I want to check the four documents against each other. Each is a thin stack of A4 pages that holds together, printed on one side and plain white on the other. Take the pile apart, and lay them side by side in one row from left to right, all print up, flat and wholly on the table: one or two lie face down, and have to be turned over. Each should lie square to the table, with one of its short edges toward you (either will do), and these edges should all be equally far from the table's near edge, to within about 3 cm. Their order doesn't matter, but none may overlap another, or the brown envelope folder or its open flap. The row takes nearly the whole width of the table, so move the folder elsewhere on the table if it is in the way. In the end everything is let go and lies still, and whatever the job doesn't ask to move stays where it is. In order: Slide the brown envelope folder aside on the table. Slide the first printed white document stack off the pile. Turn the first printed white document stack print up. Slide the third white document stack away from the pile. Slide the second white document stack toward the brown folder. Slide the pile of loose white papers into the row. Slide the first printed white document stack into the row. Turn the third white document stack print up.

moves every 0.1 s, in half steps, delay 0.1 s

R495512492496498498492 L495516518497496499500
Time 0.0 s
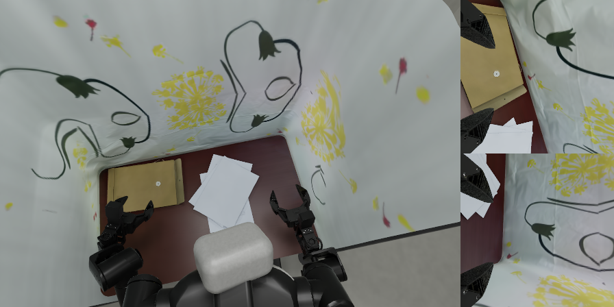C566 R544766338478526594597498524093e576740192 L402768327512558581598504482092e420760212

R489524486492494498492 L486530535494494499500
R478544469485488495475e549478502 L481554564490490499500
R470558460481486493478e558474506 L472570584487486499500
R465570451475482490464 L478580597485486498500
R464572450476482492474 L471584601485484498500
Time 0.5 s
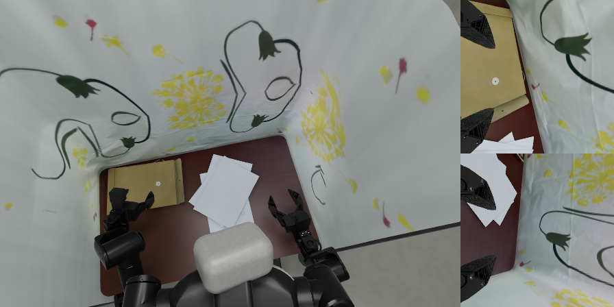C566 R539779330471541587594497533065e584737193 L395783343504565576600502493092e419762227

R463566452478482491463 L473584604485484498500
R464574450475482490473 L472586602483482496500
R463568452476482492465 L475584603483482496500
R464564454479482492476 L474584601485484498500e504472616
R465564456482486495481 L476580598486486497500e499462607
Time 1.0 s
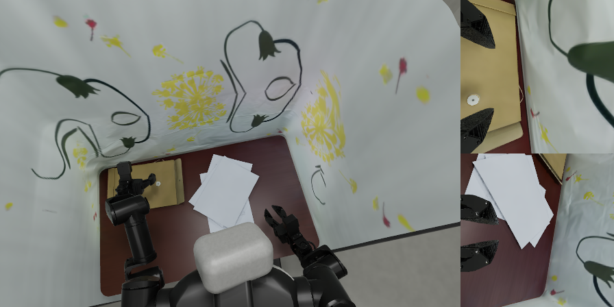C566 R530796317462560571588498548016e590736196 L387805368494575566600500509092e421759255

R467564459485488495491 L471576589486486497500
R474550467488492496491 L476566579491488496500
R483534477493494497495 L484560572493492497500
R492516491 L487548551493494497500
R498506497 L492532536496496498500e476454548
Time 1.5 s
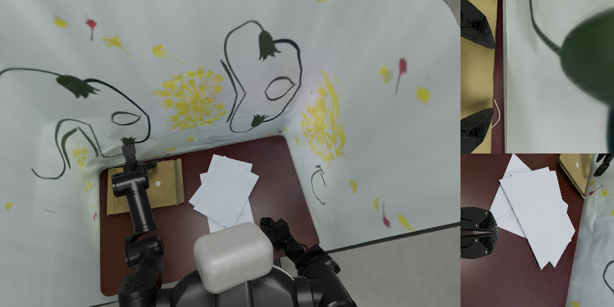C566 R525807309460567562584500554000e591738199 L382822388490580559598500518092e420748276

L490514518e478476521
L488506500
hold
hold
hold
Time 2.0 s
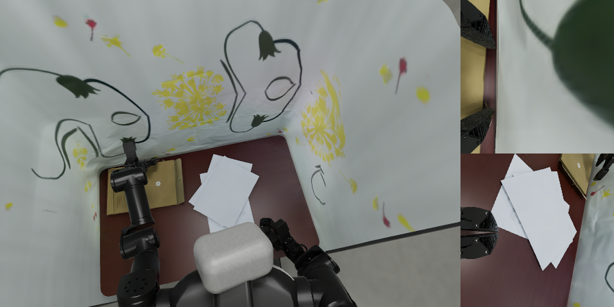C566 R525807309460567562584500554000e591738199 L381823389489580558598500519092e418744281

L499504503
L498508504
L499512503
L498512504
L498512504
L498510504e484490505
